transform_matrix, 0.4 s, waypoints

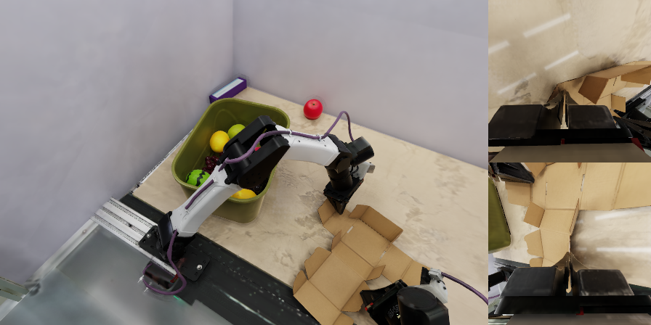R 149 -173 46, 67 31 -67, -10 -86 -50, 2. L 364 -53 17, 12 -43 -89, -32 -87 38, 0. Camera -133 13 741, 55 31 -78, 50 -87 1
right matrix: 0.733 -0.105 0.673 0.149 -0.406 -0.860 0.308 -0.173 0.546 -0.499 -0.673 0.046; gripper: 0.002
left matrix: 0.941 -0.318 0.115 0.364 -0.240 -0.868 -0.434 -0.053 0.238 0.381 -0.893 0.017; gripper: 0.000

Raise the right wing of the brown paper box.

right matrix: 0.803 -0.170 0.571 0.180 -0.421 -0.841 0.341 -0.180 0.423 -0.514 -0.747 0.084; gripper: 0.000
left matrix: 0.943 -0.315 0.110 0.363 -0.241 -0.871 -0.429 -0.052 0.231 0.378 -0.897 0.011
